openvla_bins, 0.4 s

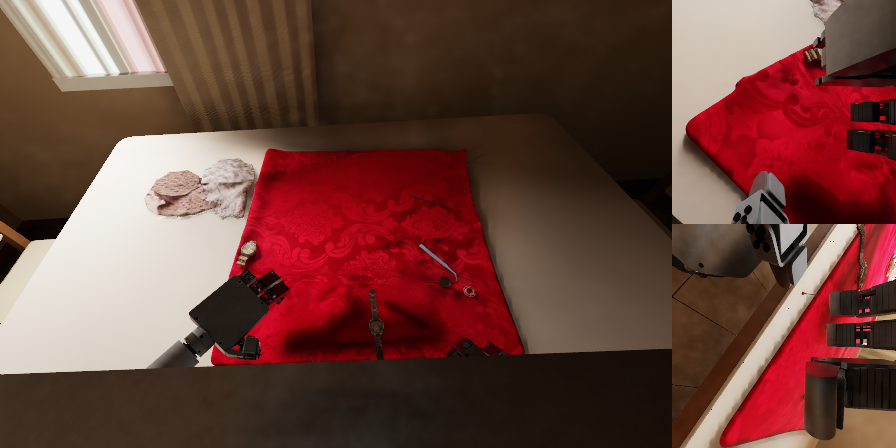R 276 319 625, -25 16 96, 13 98 -13, 34, tips -60 -69 135, -67 -111 133, -42 -127 131, -6 -90 63. L -168 206 638, -5 60 80, 21 -77 60, 85, tips -58 67 139, -76 160 130, -56 189 129, -11 105 32. Base. Camera 717, -2 -62 -78

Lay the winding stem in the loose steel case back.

128 129 131 130 129 127 74 128 128 128 128 128 128 128 128 128 128 128 128 128 128 128 128 128 128 171 128 128 128 128 128 128 128 128 128 128 128 128 128 128 128
